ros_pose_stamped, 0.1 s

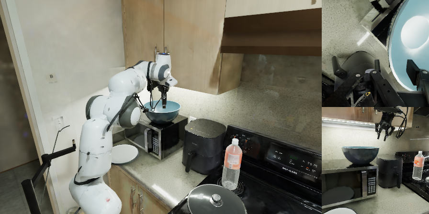R 638 190 472, 20 15 -97, 72 65 25, 45. Camera -232 -530 858, 71 61 -33, 65 -76 0
pose: {position: {x: 0.6380, y: 0.1905, z: 0.4715}, orientation: {x: 0.404, y: 0.906, z: 0.109, w: 0.061}}
gripper: {position: 0.0446}

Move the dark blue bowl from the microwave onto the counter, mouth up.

pose: {position: {x: 0.6316, y: 0.1952, z: 0.4736}, orientation: {x: 0.405, y: 0.905, z: 0.119, w: 0.051}}
gripper: {position: 0.0443}
